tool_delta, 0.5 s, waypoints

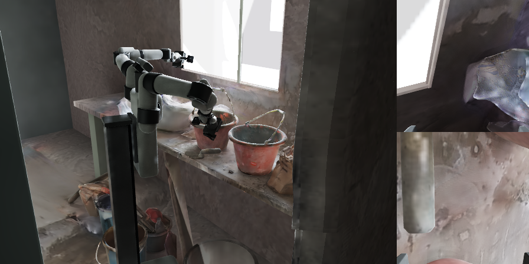R 86 646 1733, 18 79 59, 40 -60 69, 59. L -97 364 2317, 37 47 80, -18 88 -43, 53. Camera 827, 0 34 94, 100 0 0

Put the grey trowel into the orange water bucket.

R503469510510502502502 L500500500500500500501
